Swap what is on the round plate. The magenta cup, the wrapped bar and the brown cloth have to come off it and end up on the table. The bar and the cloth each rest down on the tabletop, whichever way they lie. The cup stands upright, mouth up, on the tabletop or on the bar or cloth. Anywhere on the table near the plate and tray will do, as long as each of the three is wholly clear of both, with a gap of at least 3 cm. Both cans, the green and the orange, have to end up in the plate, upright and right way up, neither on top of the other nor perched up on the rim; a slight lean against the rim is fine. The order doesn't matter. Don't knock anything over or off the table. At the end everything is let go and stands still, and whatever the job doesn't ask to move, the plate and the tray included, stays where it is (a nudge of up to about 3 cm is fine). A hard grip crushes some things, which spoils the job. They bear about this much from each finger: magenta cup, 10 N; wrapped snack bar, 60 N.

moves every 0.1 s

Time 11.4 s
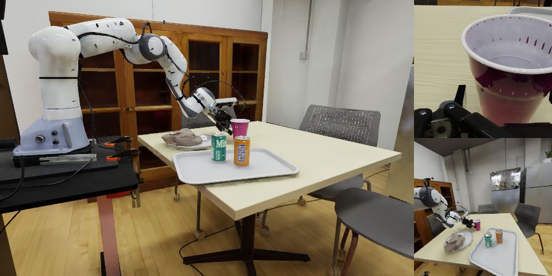C515 R540569530554536424419499442087e433476513

R473480536
R473471538
R476460531508507500500
R480452524515513501500
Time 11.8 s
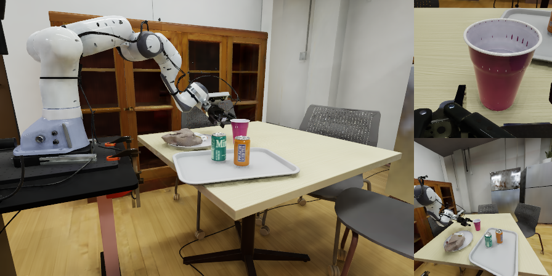C515 R531562541553537424417501444087e429471516

R481446511524520501500
R481444500529524501500
R471453490532526501500
R459463483533527501500
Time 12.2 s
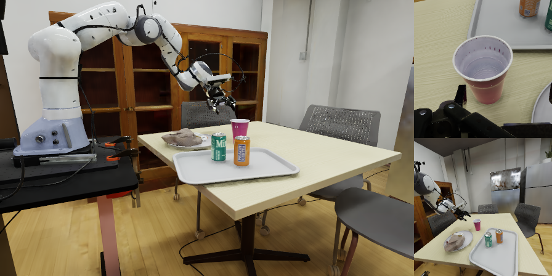C515 R526547544537556426408511462087e429458513

R446478480533527501500
R439489480534526500500
R435497479534526499500
R433500477533526499500
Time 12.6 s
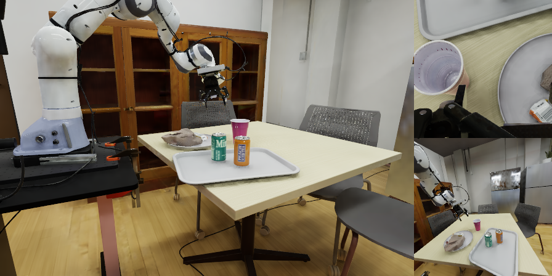C515 R509542540515581444401516498087e427433498

R433500476533526499500
R434499476533526498500
R435499476534527498500
R435498476533527498500
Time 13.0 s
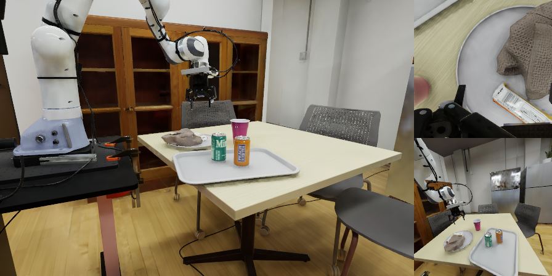C515 R491544535501596472405510529087e418416483

R438503477531525498500
R442508478528523497500
R452520481518516497500
R462530484510509496500
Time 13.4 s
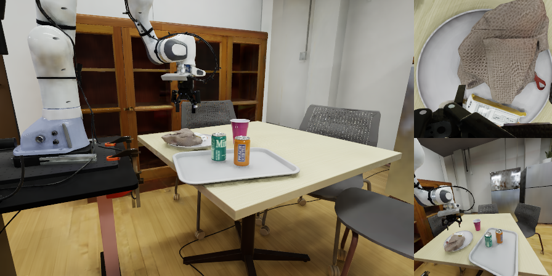C515 R473549528497600496413500550087e407407473

R480523492505504497500
R494513501504502497500
R505502506503501497500
R510497508503501497500
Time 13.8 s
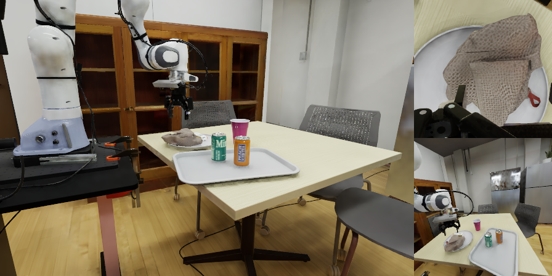C515 R467554525498600498414499551087e406406472

R511496508502501498500
R510496508502501498500
R509497507
R508497505
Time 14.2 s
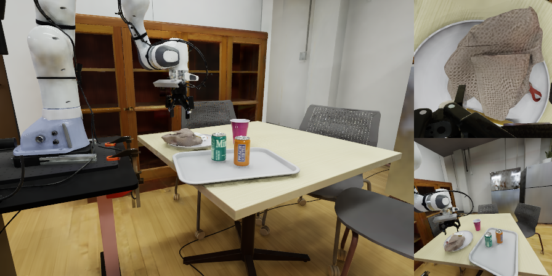C515 R469553527500600500414500552087e406406472

R506499503
R504500501
R501502501
R500502500
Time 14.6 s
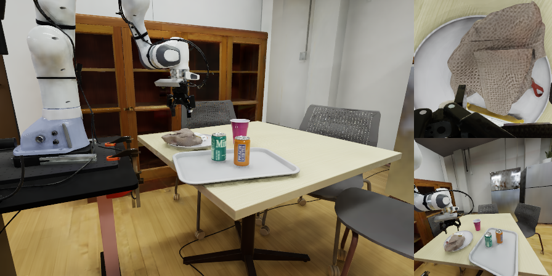C515 R470552527500600500415500552087e406406472

R499503500
R500503500
R500502500
hold
hold
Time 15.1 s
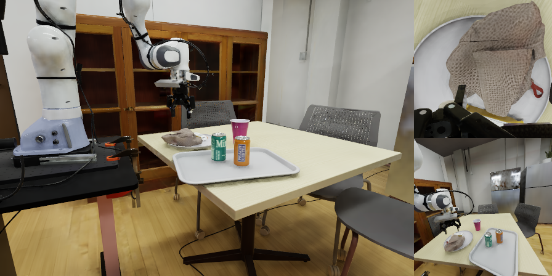C515 R470553528500600500415500552087e407407472

hold
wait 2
R500514500
R501529501
R502543502500499500500
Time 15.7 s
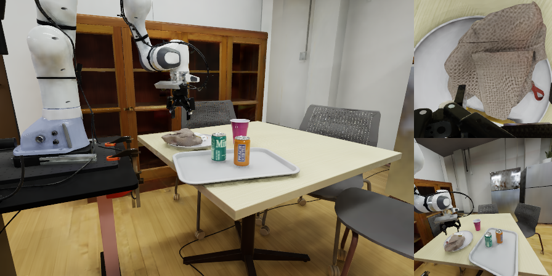C515 R469555528500600500414500552087e408407473

R504552502
R505551502
R506546503500499499500
R506538503
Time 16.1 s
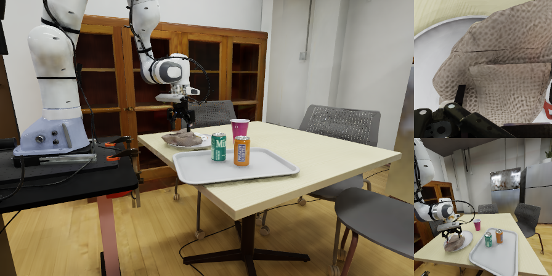C515 R469570528499600500414499551087e419414478

R505531503
R505521502
R505514501
R503511500
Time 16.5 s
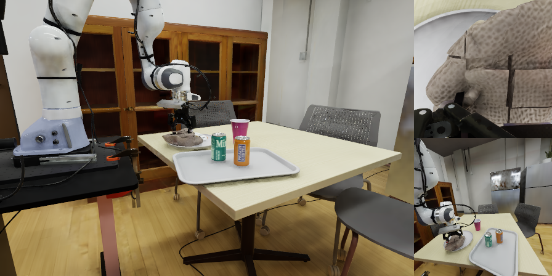C515 R470575529499600500414499550087e423418481

R502511499
R501510498500500499460
R500510498500500499460
R499509497499500500460
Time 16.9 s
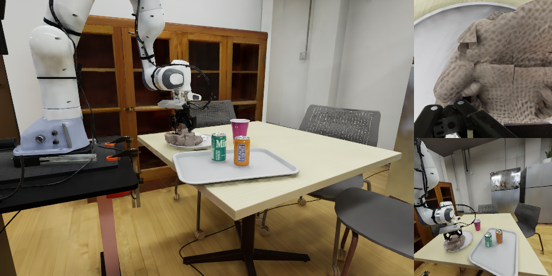C515 R472575529500600501414500550075e423419481

R496511495499500501460
R493514494498500501460
R491516492498500502460e505507506
R488522490497500503460
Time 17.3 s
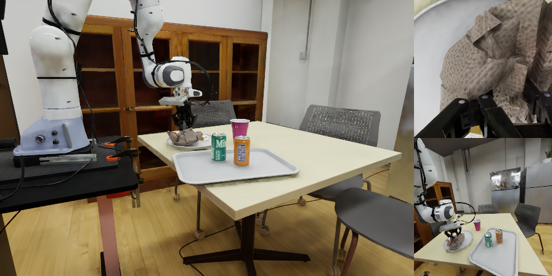C515 R474571531503600502413502550037e421417480

R486526489497501504463
R484528488497501504473
R483529488497500505482
R483529488497500505485
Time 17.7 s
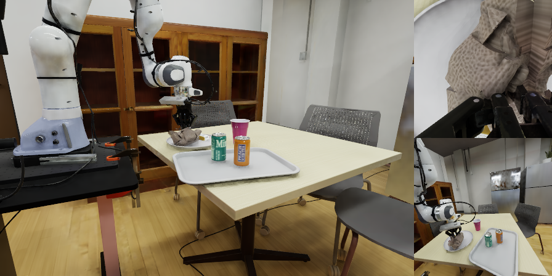C515 R475570531504600503414502550015e421417480

R483529488497500505485
R483529489497500505485
R483529489497500505490
R483529489497500505490
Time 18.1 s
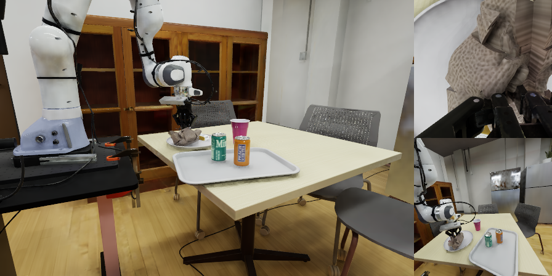C515 R475570531504600503414502550015e421417480

R483529489497500505490
R483529489497500505490
R482517488497500505490
R481506487497500505490
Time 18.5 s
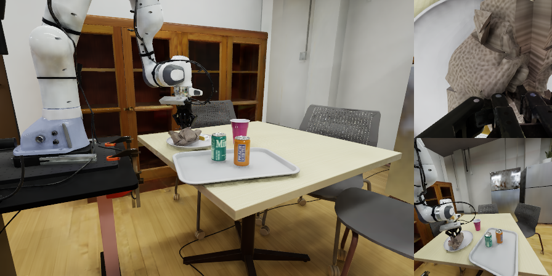C515 R475570531504600503414502550015e420416480

R480491487497500505490
R480477487497500505490
R482455490498498503490
R488436493499495500490
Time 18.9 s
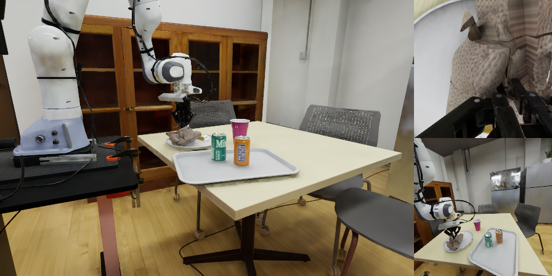C515 R473566531501600502414500551014e417414478

R495423501501491497490
R499417508502488495490
R506429523503487494490
R512442536503486493490
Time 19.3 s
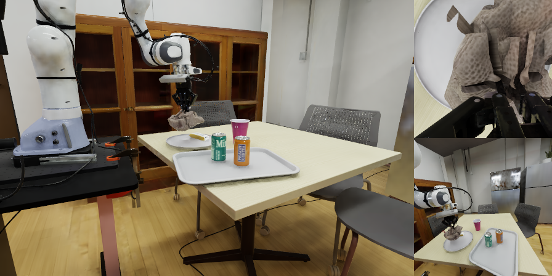C515 R476544537507600505410504542014e406406473

R520465550504486494490
R527482561504485494490
R532495567503485495490
R536504572503485495490
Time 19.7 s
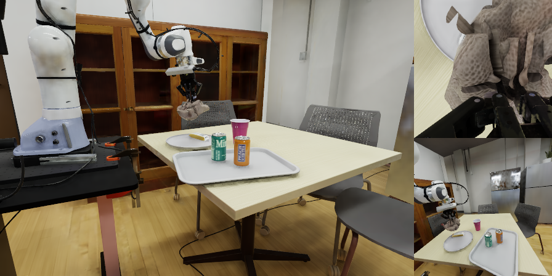C515 R482536554514598511406510531014e407408475

R539508575503485494490
R541509576504485494490
R542508577504484493490
R544506578504484493490
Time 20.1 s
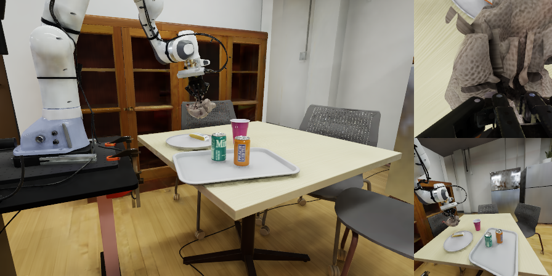C515 R491536573518597517403514521014e416415483

R544511577504484492490
R543516577504485492490
R538530566503487493490
R533541557502490495490
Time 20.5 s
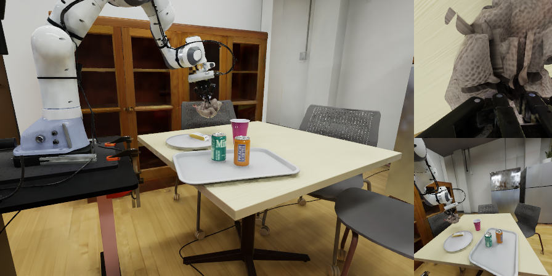C515 R502540595521595525402520509013e427429493

R527553543501493496490
R522559533500495497490
R517559524500496497490
R514556519500496496490
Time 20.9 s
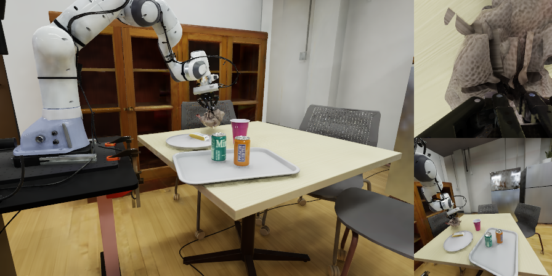C515 R506555602520595525402519507013e432442500

R511544515500496496490
R508533512500497496490
R507523510500497496490
R505519508500497496490
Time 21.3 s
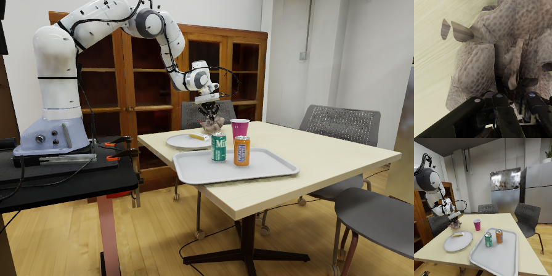C515 R508567605521594526402520506013e435452504

R504512506499497496490
R504509504499497497490
R503507503499497497490
R503506502499497497490
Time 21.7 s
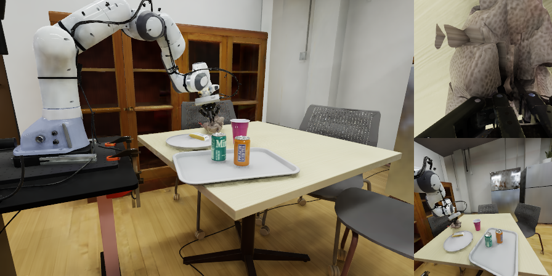C515 R508569606521594526402520506013e435454505

R502505502499497497490
R502504502499497497490
R501503502499498497490
R500502502
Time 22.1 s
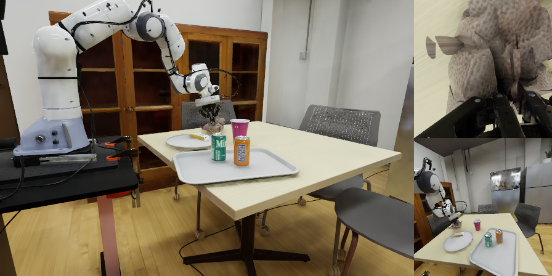C515 R508570606523594526403522504013e435454506

hold
hold
hold
hold
hold
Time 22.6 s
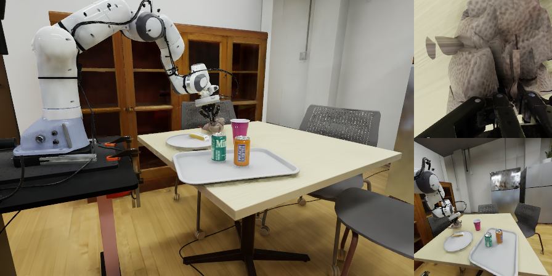C515 R508570606524594526403524503013e434455506

R500500499500500501540
R500500499500500501540
R500500500500500501540
R500499500500500501540
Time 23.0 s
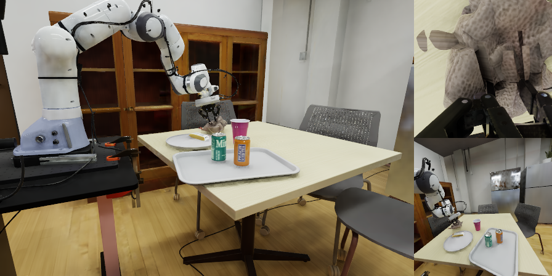C515 R508570606524594526403524503032e434455506

R500499500500500501540
R500499500500500501536
R499499500500500501527
R498499500500500501518
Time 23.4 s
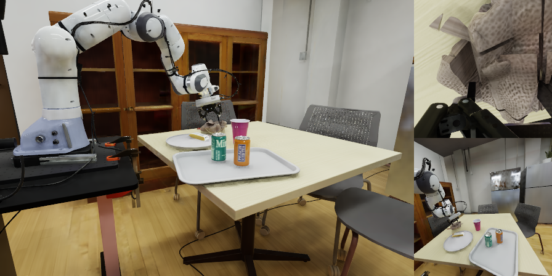C515 R509570606524594526403524503068e434455506

R497481501500500501509
R497464501
R493454488498495502487
R487450473495491502487
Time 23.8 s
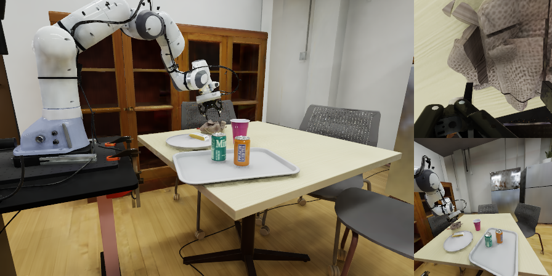C515 R510563608523593527403524501069e434452504

R477464451490481504491
R468480435486474505500
R462492425484469506500
R459498422483467506500
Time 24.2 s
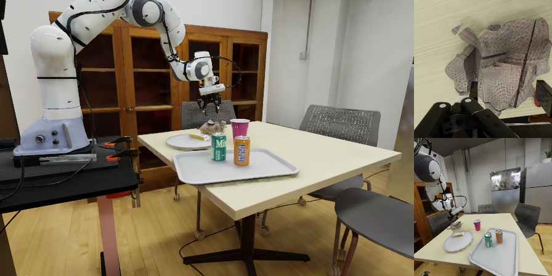C515 R506557596515596523404520479064e436442496

R458500421483465505500
R458499422483465505500
R459499423483465504500
R461499424483465504500
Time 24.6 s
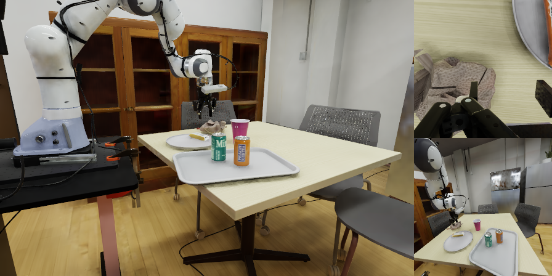C515 R498559577503599511417509445064e436435486

R464503429487474502500
R468508435491483501500
R475505452494491499500
R483501469496495498500
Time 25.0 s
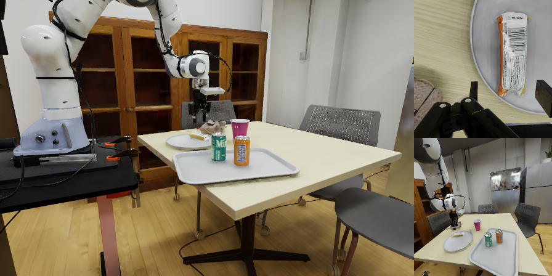C515 R490563559498600501432499427064e435429480

R489496483498498497500
R493494490499499497500
R495494492
R496494492
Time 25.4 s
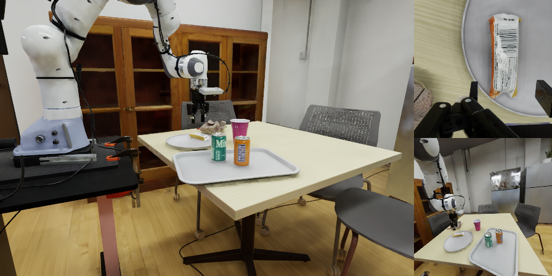C515 R488562557498600500433499426064e434428479

R497495493
R498496494
R500498495
R501500497
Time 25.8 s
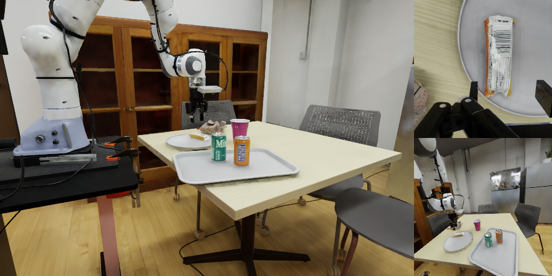C515 R487561555500600500434500425064e432425478

R501502499
R502502501
R501502502
R501502502
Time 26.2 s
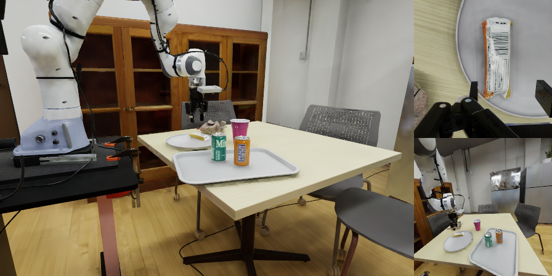C515 R487561555500600500433500426064e432425478

R501502502
R501502502
R501502503
R501502503
R501502503
R501501502
R501501502
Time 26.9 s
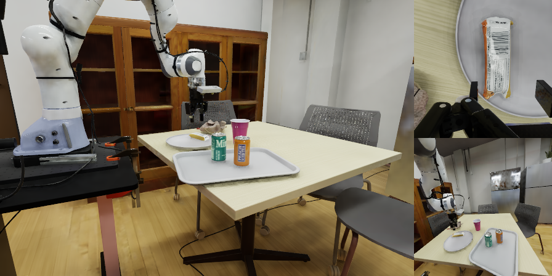C515 R487561555500600499433500426064e432425478

R502501502
R502501502
R501501501
hold
hold
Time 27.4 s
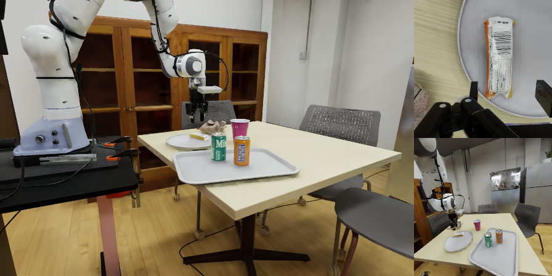C515 R488561556500600500432500426064e432426479

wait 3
R502515499
R504531499
R506542499
R506548500
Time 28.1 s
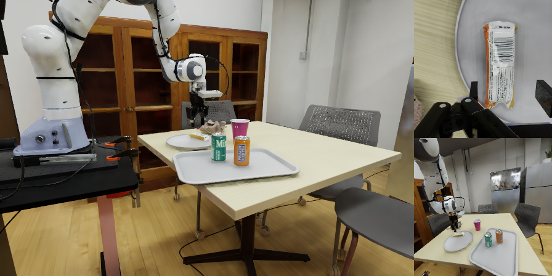C515 R488568554500600499433499426064e435429480

R505543502
R504536503
R504524504
R503515504
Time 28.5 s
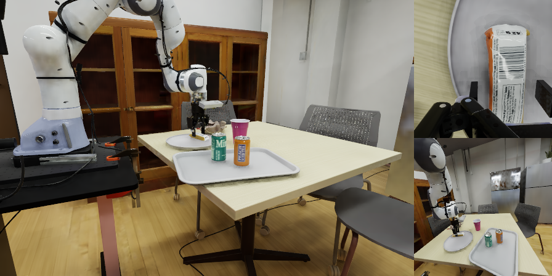C515 R489579554500600499433499426064e439436482

R503508504
R502505503
R502503502501500500460
R501502501501500500460
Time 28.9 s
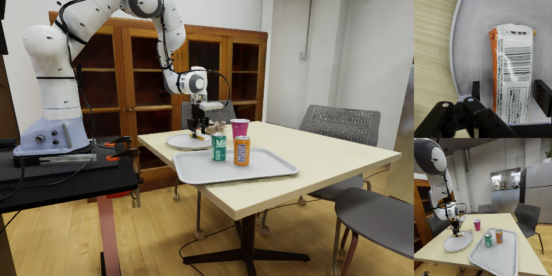C515 R489581555500600499433499426055e440438483

R501501501501500500460
R501501501501500500460
R501500501501500500460
R500501501501500500465
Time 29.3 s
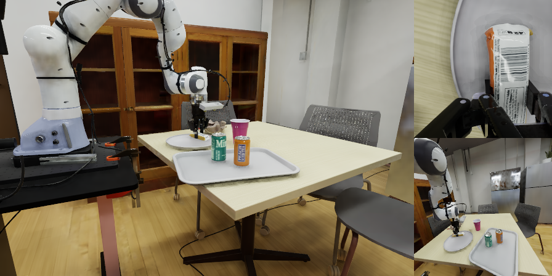C515 R489581555500600499433499426035e440438483

R499489499500501500465
R497477498500501500465
R486462499500511500490
R474449500500521500490
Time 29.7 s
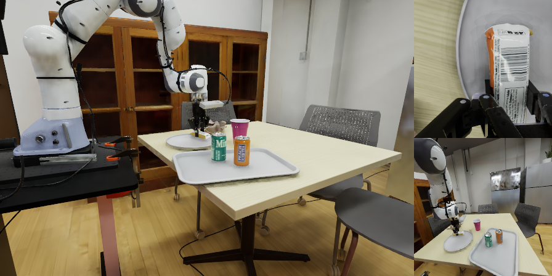C515 R490579556501600500431501427035e439437483

R450450500500531501490
R431456499499537501490
R417468498498540501490
R412479498498541501490
